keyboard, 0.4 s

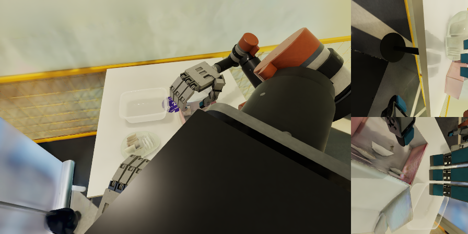R 73 561 489, -17 98 -4, 98 17 8, 49, tips -99 -59 140, -108 -125 141, -80 -138 137, -54 -155 134. L -118 686 143, 34 88 34, -26 -26 93, 145, tips -106 36 147, -156 203 128, -127 221 127, -100 243 121. Base. Head -52 53. Camera 690, -1 80 60, 100 1 0

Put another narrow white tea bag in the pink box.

R> a79 f1 s48 k2 q4 z2 middle -1 -1 0 ring -1 -1 0 L> x1
